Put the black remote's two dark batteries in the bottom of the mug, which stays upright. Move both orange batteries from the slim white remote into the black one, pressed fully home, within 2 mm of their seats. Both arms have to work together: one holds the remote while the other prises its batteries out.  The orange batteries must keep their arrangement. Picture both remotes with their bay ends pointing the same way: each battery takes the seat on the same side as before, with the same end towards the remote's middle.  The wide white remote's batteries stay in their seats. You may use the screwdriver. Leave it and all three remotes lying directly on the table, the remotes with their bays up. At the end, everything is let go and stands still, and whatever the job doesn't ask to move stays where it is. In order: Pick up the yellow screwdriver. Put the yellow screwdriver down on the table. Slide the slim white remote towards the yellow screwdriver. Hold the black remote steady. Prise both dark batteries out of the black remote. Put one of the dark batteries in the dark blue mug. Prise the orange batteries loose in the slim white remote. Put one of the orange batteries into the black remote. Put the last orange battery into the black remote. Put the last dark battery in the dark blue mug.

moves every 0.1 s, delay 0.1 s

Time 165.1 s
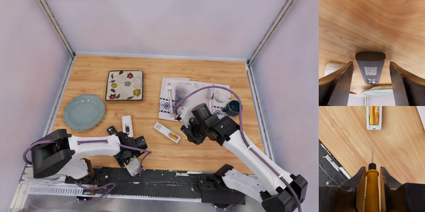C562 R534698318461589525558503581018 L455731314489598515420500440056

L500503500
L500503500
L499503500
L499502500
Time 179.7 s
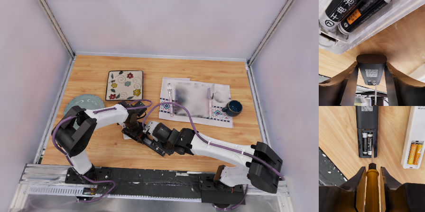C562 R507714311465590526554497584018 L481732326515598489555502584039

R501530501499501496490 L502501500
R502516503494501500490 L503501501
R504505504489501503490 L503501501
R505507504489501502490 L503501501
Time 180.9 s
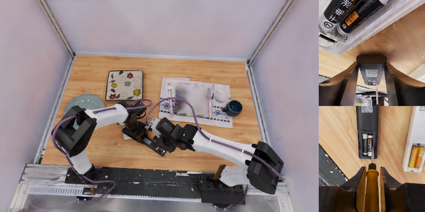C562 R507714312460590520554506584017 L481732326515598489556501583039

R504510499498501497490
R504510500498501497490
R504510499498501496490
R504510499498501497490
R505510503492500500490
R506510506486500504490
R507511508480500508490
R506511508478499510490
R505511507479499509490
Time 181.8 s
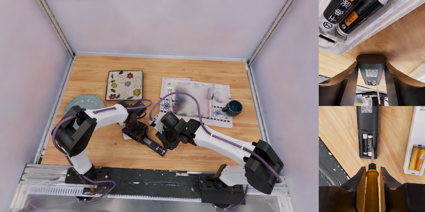C562 R508715314453588508554521582017 L481732326515598489556501583039

R504512505481498509490
R503511504485498506490
R502510503487498506490
R502509502488498505490
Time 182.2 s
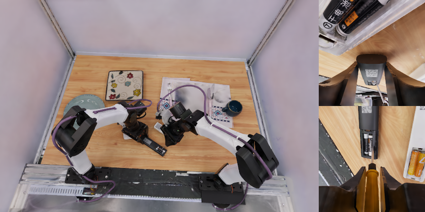C562 R510715317443582493551541576017 L481732326515598489556501583039

R503508503488498505490
R502508503488498505490
R501508501492498502490
R501507500497497500490
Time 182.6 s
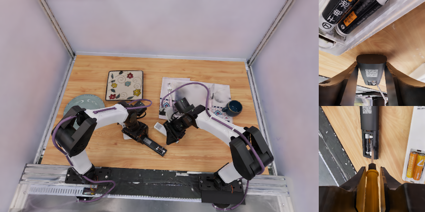C562 R511716319437576484548555569017 L481732326515598489557500582039

R500506498500497498490
R501507499501497498490
R501507499501497497490
R501507499501497497490
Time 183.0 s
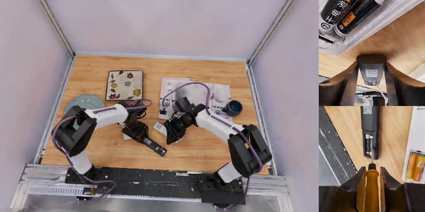C562 R511716319436575482547556568017 L481732326515598489557500582039

R501507499501497497490
R501507499501497497490
R501507499501498497490
R501507499500498497490
R501507499500498497490
R501507499500498497490
R501507499500498497490
R500505497505498494490
R499502495511499491490
R497500492515499488490
R497499491518499486490
R498500492518501485490
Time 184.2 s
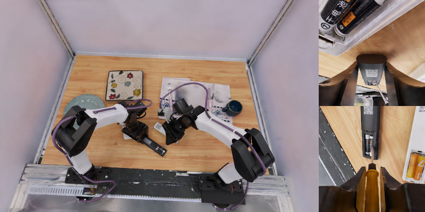C562 R510715318440579489548547574017 L481732326515598489557500582039

R499501492516502485490
R500502491517503486490
R501503491517504487490
R502504491517504488490
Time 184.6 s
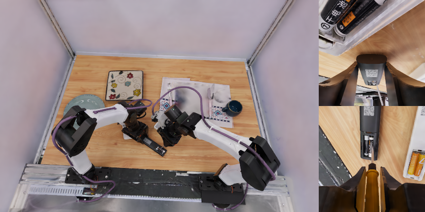C562 R508714316450587503551527582017 L481732326515598489557500582039

R503505491516504488490
R504505493512505490490
R505506494512505491490
R505506493512505491490
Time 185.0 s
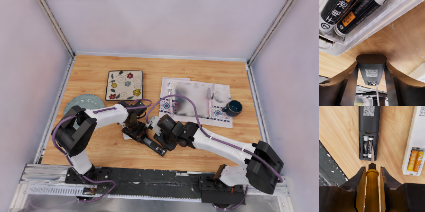C562 R506713313458589517552508585018 L481732326515598489557500582039

R505507493511504492490
R506507495507504493490
R507506498503504495490
R507506498501504496490
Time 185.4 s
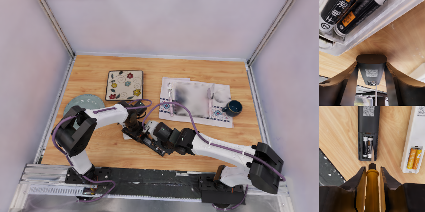C562 R505714312462589526553497585018 L481732326515598489557500582039

R507506498500503496490
R508506498500503496490
R507506499500502496490
R507506499500502496490
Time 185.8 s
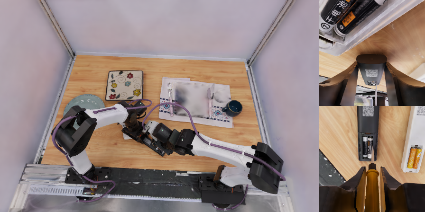C562 R505714312462588528554497584018 L481732326515598489557500582039

R507506499500501496490
R507506499500501496490
R507505499499501496490
R508505499499501496490
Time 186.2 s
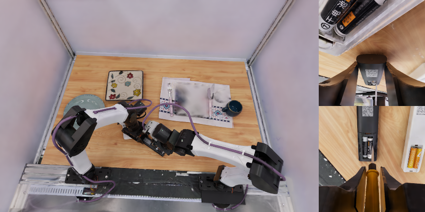C562 R505714312463588528555496584018 L481732326515598489557500582039

R507505499499500496490
R507505499499500496490
R507518499499501497490
R506529498499501497490
R506537498499501497490
R504536499499501497490
R504534499498501496490
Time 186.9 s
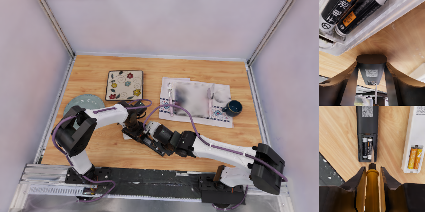C562 R505714312461587530555496583018 L481732326515598489557500582039

R503534498497501496490
R503518500492501500490
R504503503486501503490
R504502502486501502490
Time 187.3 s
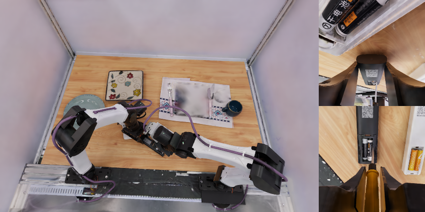C562 R505715312460587530555496583017 L481732326515598489556501583039

R505504500489500500490
R504505497494499498490
R505506497495499498490
R504506497495499498490
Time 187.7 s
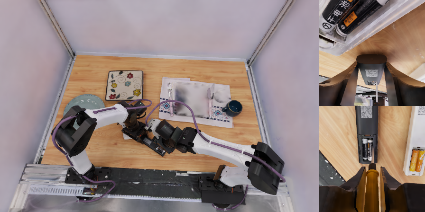C562 R505715313459588524556504582017 L481732326515598489556501583039

R504507497495499498490
R504506497495499498490
R504506497496499498490
R504506496496499498490
R504506497496499498490
R504506497496499498490
R504506497496499498490
R504506497496499498490
R505507500491498501490
R506507503486498504490
R507507506481498507490
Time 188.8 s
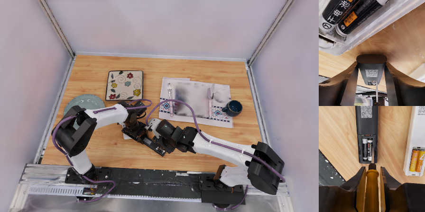C562 R506715313457588522556507582017 L481732326515598489556501583039

R507508507480498509490
R506508507480498509490
R505508507482498508490
R504508505486498506490
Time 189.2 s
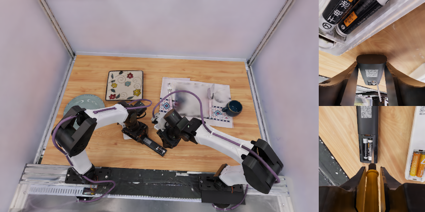C562 R507716316448585506554527579017 L481732326515598489556501583039

R503506504488498506490
R503507504489498506490
R504506504488498506490
R504505505488498507490
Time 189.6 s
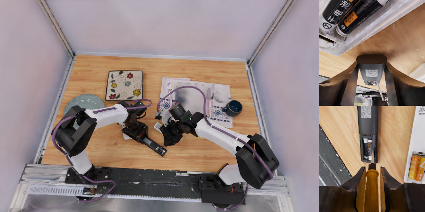C562 R508716317442581496552541575017 L481732326515598489556501583039

R502505503491498505490
R501504501495498502490
R500503500
R501500502
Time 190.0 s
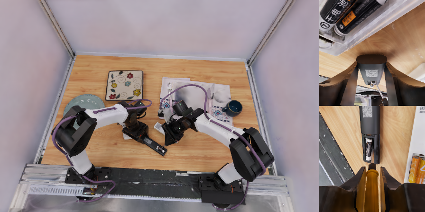C562 R509718318438577488549551570017 L481732326516598489556500583039

R501499503
R501499503
R501499502
R501499502
R501499502
R501499502
R501499502
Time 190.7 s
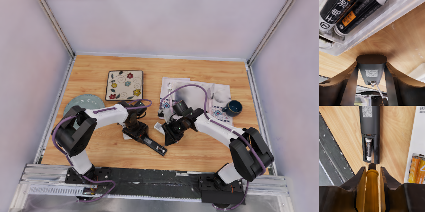C562 R509718318438577487549551571017 L481732326516598489556500583039

R500499502
R500499502
R500499502
R500499502
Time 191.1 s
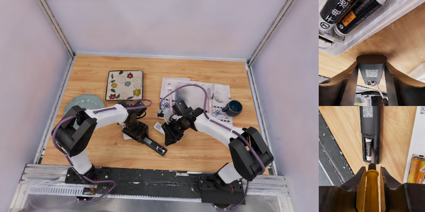C562 R509718318438577487548551572017 L481732326516598489556500583039

R500499502
R502496504
R503492505
R504489507
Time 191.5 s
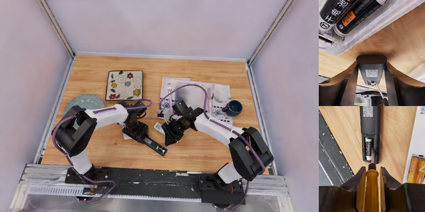C562 R509718318438578487548550572017 L481732326516598489555500583039

R505486508
R503483511
R501480513502501504490 L498500499
R498475509508500502490 L497500498
